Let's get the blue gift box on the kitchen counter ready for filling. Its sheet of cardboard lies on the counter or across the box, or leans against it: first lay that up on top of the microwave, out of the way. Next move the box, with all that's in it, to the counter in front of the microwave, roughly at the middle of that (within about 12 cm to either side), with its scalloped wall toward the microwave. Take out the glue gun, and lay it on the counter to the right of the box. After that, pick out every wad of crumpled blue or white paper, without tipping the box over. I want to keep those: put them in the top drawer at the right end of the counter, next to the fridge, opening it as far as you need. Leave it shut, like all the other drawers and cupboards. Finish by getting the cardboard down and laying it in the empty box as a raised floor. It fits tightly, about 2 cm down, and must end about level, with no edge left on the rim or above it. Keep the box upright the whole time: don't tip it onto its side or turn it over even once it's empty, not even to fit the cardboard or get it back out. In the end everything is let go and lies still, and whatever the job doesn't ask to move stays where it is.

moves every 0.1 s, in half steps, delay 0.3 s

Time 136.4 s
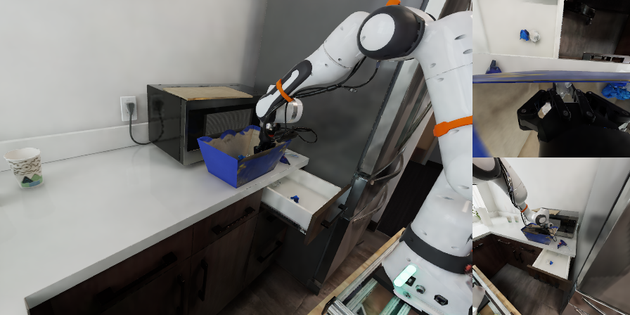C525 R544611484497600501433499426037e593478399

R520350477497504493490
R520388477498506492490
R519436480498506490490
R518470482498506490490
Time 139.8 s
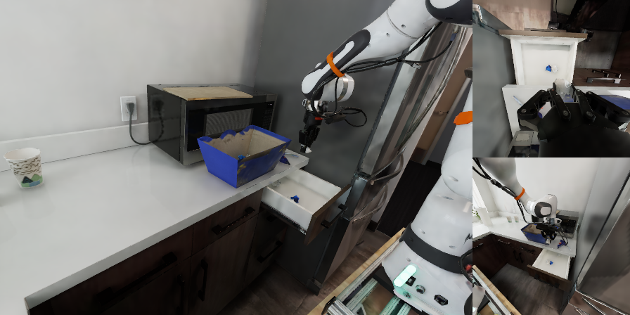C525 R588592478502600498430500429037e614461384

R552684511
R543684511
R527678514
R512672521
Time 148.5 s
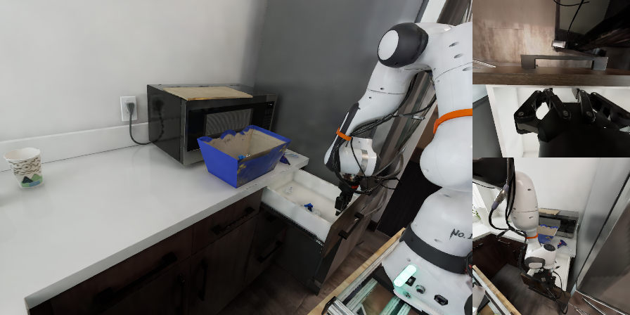C525 R637649453506600494429500429052e620482414

R521484466
R521484466
R523484465
R523484465
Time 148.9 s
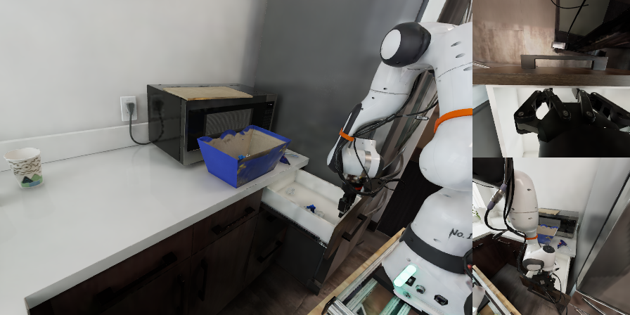C525 R639649451506600493429500430052e622482414

R523484465
R523484465
R523484465
R523484465
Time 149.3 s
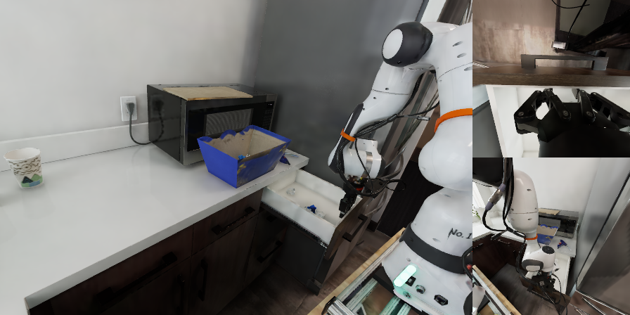C525 R639649451505600494430500429052e623481414

R523484465
R523484465
R523484465
R523484465
R508480480
R494474496
R473466517
R454460537
R432452566
R420450584
R416450598
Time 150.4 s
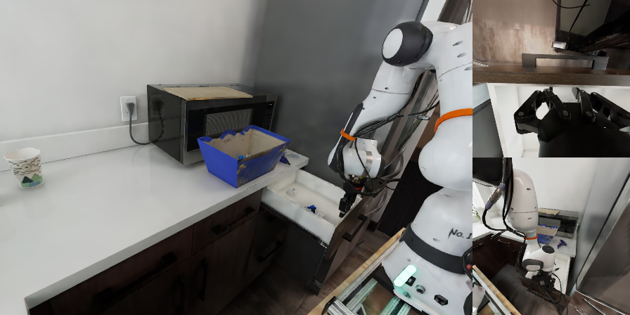C525 R638648452506600494430500429052e621481414

R416454604
R420464602509498509512
R423476599517494516512
R426492591523490525509
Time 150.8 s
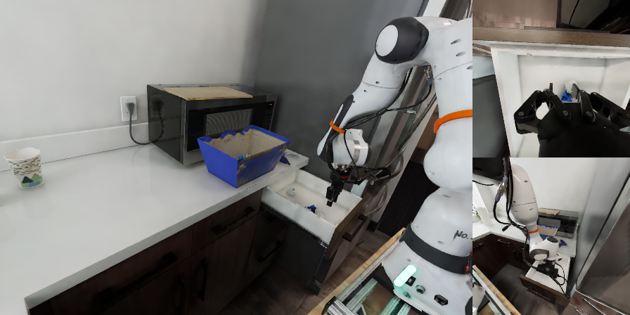C525 R624641467505600495430500428052e614480411

R426504591531486532500
R430512595537484536500
R431514597539484537500
R444512586534486530500
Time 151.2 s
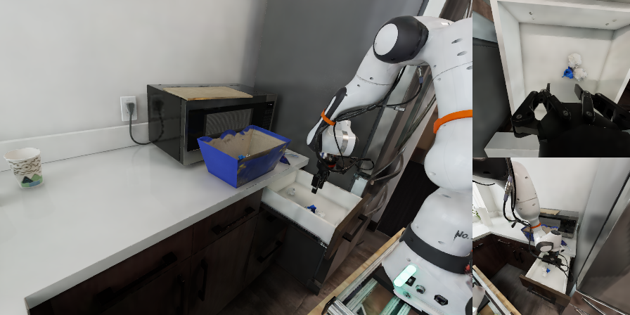C525 R612638480498600503433501426064e615481412

R453510578530488526500
R473506555521492517500
R486502535515496508500
R495498522511496504500
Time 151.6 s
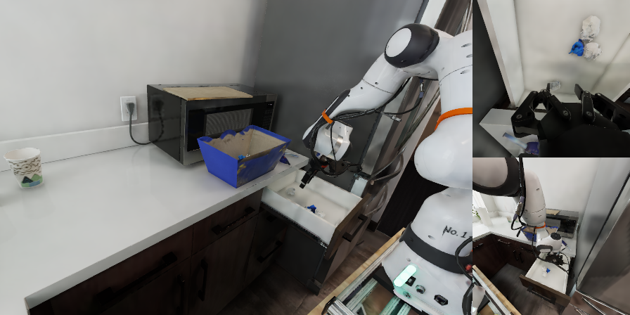C525 R601639491480596518438502422064e627486418

R496494515509496500500
R497490512507498501500
R501490511507498501500
R503492507507498501500
